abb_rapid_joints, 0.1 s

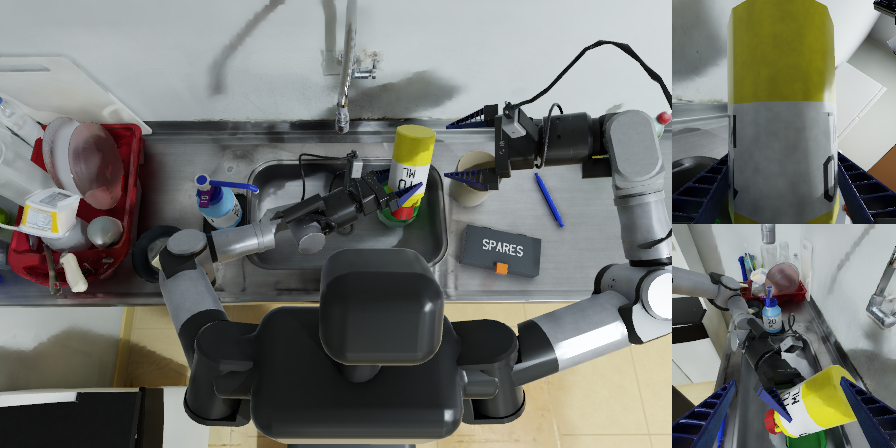R joints -60 -89 27 -83 26 -80 26, 394 -191 471, 12 93 -34, 99 -12 0, 102. L joints -57 41 -70 -99 84 -17 79, 433 -148 276, 44 -89 11, -75 -30 59, 88. Camera -18 29 1218, 33 0 -94, -1 -100 0
T_ROB_R: MoveAbsJ [-60.0,-88.7,26.9,-83.0,26.1,-80.2,25.5], vmax, fine, tool0;
T_ROB_R: g_MoveTo 102.0;
T_ROB_L: MoveAbsJ [-57.4,41.1,-70.0,-98.7,84.0,-17.2,79.1], vmax, fine, tool0;
T_ROB_L: g_MoveTo 87.9;

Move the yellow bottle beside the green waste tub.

T_ROB_R: g_MoveTo 103.4;
T_ROB_L: MoveAbsJ [-56.9,40.6,-68.1,-98.2,94.4,-4.5,67.2], vmax, fine, tool0;
T_ROB_L: g_MoveTo 47.6;
